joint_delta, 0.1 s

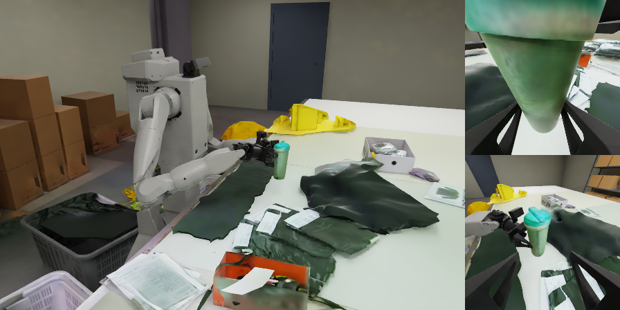R joints -13 -40 16 117 -33 -36 40, 543 -88 302, 41 86 -29, 91 -42 1, 88. L joints 3 23 -17 -110 18 24 31, 570 39 200, 59 -78 -18, -80 -60 0, 61. Camera 928 -1651 881, -32 88 -34, 94 34 0

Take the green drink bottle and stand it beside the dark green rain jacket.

R535461461518472509512501 L471515535490510490495459
